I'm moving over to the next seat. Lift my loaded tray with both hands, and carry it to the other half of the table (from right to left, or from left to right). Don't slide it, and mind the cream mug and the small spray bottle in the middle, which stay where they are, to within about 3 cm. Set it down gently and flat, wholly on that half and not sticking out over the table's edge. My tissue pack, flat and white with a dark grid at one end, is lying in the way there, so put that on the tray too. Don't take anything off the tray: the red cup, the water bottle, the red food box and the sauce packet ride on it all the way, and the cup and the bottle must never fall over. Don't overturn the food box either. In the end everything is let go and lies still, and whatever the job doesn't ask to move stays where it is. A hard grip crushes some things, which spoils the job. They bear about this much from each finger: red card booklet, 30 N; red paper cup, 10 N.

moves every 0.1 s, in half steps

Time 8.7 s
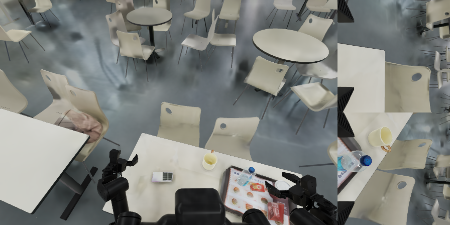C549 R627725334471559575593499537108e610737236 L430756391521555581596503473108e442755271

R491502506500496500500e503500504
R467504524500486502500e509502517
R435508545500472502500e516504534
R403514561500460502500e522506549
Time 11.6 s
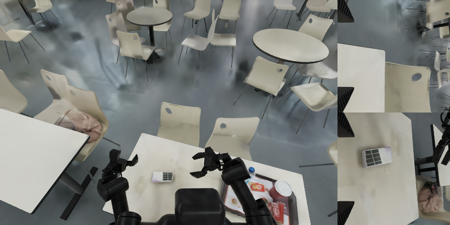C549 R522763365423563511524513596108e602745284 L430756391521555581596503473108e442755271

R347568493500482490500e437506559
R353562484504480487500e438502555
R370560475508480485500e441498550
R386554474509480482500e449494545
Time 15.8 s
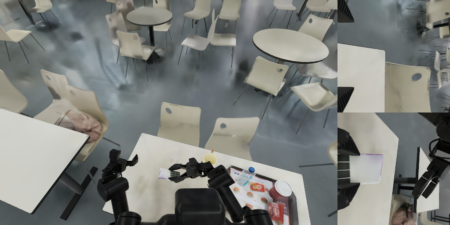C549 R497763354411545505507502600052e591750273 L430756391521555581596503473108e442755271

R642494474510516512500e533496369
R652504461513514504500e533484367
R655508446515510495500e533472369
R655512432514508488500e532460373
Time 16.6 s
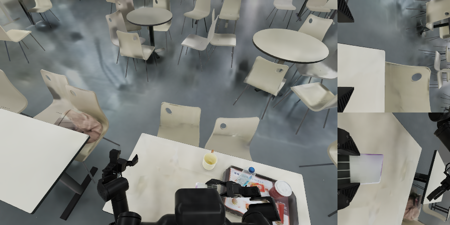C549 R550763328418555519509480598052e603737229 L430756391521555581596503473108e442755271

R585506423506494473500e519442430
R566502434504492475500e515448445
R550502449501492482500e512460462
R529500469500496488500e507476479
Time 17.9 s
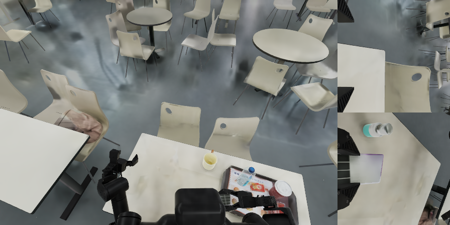C549 R563763316427567516501477597052e605727217 L430756391521555581596503473108e442755271

R536520512492516499500e494502499
R624560526474552500500e481504493
R694590522462582500500e471506487
R673576504468572501500e474504488
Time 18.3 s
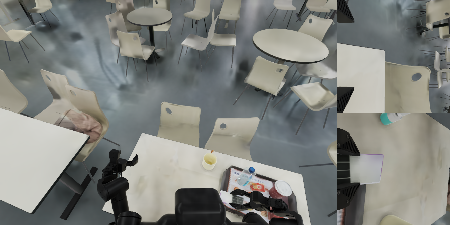C549 R588775319436571529536495593052e602727216 L430756391521555581596503473108e442755271

R586536496486534500500e487502496
R522510500498508500500
hold
hold
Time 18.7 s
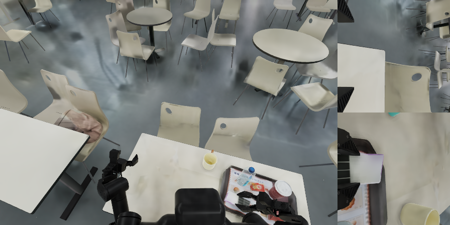C549 R595777318438572532545498589052e601728215 L430756391521555581596503473108e442755271

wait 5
R521512505495512497500e496502499
R562538510490532491500e488506498
R574542508490536489500e484506499
R543524501495520495500e490504500
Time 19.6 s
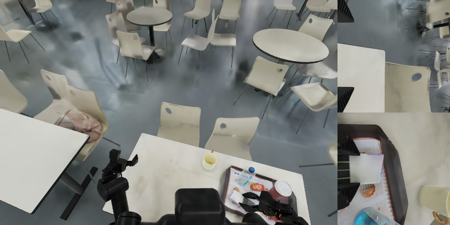C549 R604784320448576539560500580052e599728215 L430756391521555581596503473108e442755271

R512504500
hold
hold
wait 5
R500504500500500498533
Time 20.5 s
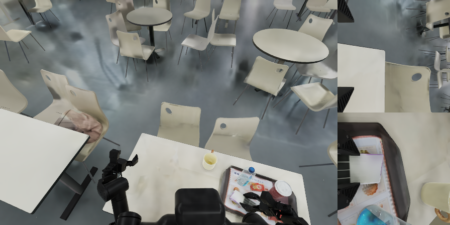C549 R605784320449576539561500579055e599728215 L430756391521555581596503473108e442755271

R500508500500500500533
R498506500500500500526e519484493
R498504500498500500511e519484493
R497492494
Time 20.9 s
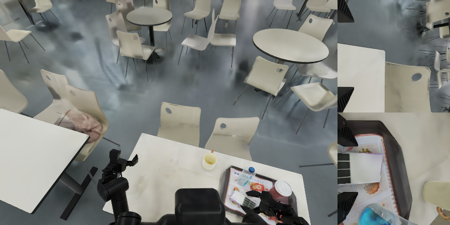C549 R606785320449577539562500579084e601726214 L430756391521555581596503473108e442755271

R494476499
R498468500e522474488
R500468500e528468487
R501472496
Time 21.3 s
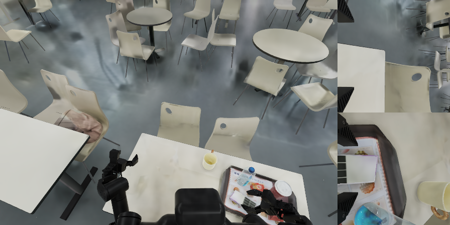C549 R605779320449577539561500579084e604723213 L430756391521555581596503473108e442755271

R500484498
R500494500
hold
hold
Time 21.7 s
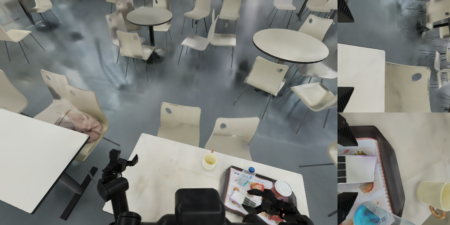C549 R605778320449577539561500579084e604722213 L430756391521555581596503473108e442755271

R502494498500500502460 L512502496502504502460
R506486497501502504460 L523502494505508505460
R510484496498504502460 L529504491507510507460
R512486496498506502464e513480492 L531504491507510505460e486498462
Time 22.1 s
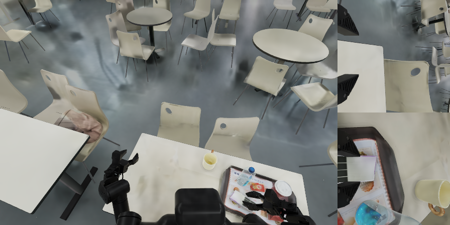C549 R607775320448576540563502578043e605722213 L435756390524552582595507468068e443755267

R510486496499506504476e517478491 L529506489505508505460e475494462
R513490492496504503486 L524506488503508508461
R513490496498504502495 L531506489505510505474
R513488496499504504500 L529504491505508505487
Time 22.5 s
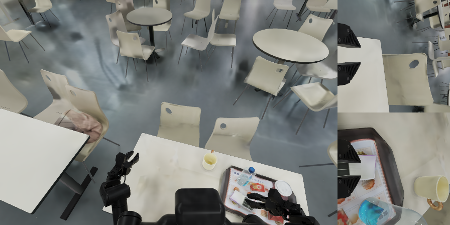C549 R609773319448575541565504576025e606719211 L440757388526550582592512463027e441755261

R515490495499506504500 L529506489505508505500e478492467
R517490495498506502500e509484492 L531504491507510505500e470490464
R515490495499506504500e511480492 L526508488505510507500
R517494493498506502500 L529508489505508507500
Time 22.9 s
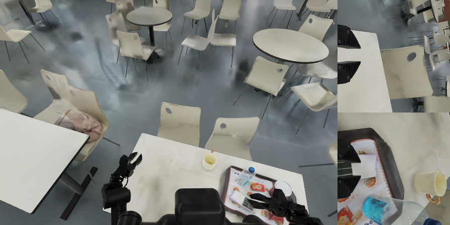C549 R612770318447574542568507573025e608717211 L446757387529548583589517458024e437753255

R517496493498506502500 L529504489505508507500
R517494493499506504500 L531504489505510505500e473488474
R517494493499506504500 L529504491507510505500e467486475
R517494495499506504500e508486497 L527508489505510507500
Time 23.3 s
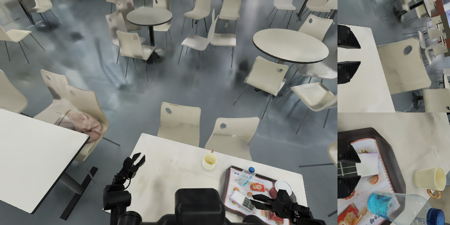C549 R615769317447572544571509570025e608717210 L451757385533545583586523454024e434751251

R517494495499508506500e510484496 L531510489505510507500
R519496491497506505500 L529508489505510507500
R519496493496506503500 L529508489505510505500e477488482
R519494495499506504500 L527508491505510505500e473486484
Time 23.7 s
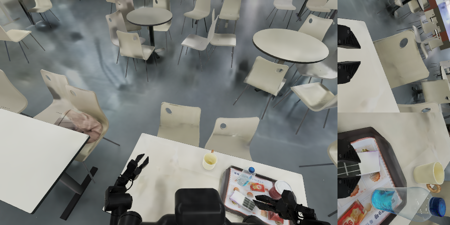C549 R617768316447572545573512567025e609715210 L456758383536543583582528450024e432750248

R517494493499506504500 L527510489505510507500
R517496495499506504500 L529508489507510507500
R517496495499506504500 L529508489507510507500
R519496495499508504500 L529510489505510507500
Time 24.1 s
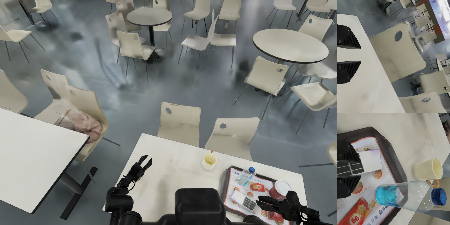C549 R621767315446570547576515564025e609714210 L463759381540540582576536445024e429748245

R517494495499508504500e508488497 L529508489505510507500
R517496495499508506500e510486496 L529508491505510507500
R519498491497506505500 L527508491505510507500
R519498493497506505500 L527508491507510507500
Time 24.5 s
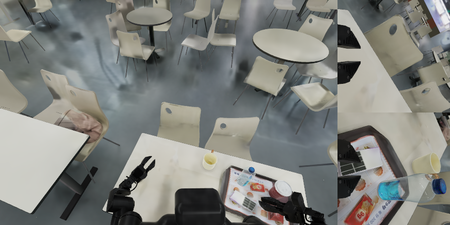C549 R624766314446569549578519559025e610713209 L468760380544539581570542442024e427747244

R519496495497506505500 L529508489507512507500
R519498495499506504500 L529508489505512505500
R517496495499506504500 L527508489507510507500
R517496495499508504500 L529508489507510507500
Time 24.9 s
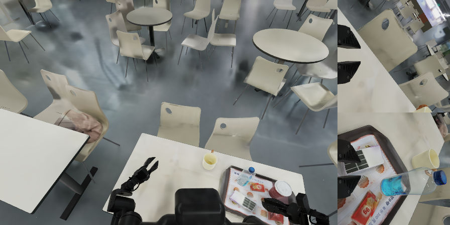C549 R628765312446568550580522556025e610713209 L474761378549536579563548439024e426746244

R517496495499508504500 L529508489505512507500
R517496495499508506500 L527506491507512507500
R517498495499508506500 L529506491507510507500
R519498495499508504500 L529508491507510507500
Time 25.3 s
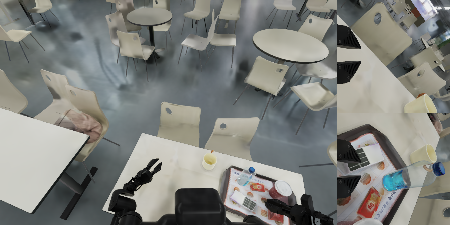C549 R631765311447566552582526551025e611713210 L480762376553535577556554437024e424745244

R517498495499506504500e508490501 L529506491507512507500
R517498495499506506500e510490500 L527506491508512509500
R519498495497506505500 L527504493507510507500
R519498495497508505500 L529504493507510507500
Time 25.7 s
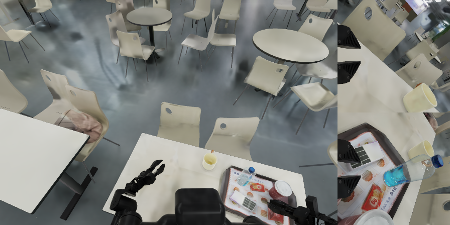C549 R635764310447565554583530547025e612712210 L485763374557534575548560436024e422745246

R519498495499508504500 L529504491507512507500
R517498493499508506500 L529504491507512507500
R517498495499508506500 L527506493508512509500
R519498495497508507500 L529506491510512509500
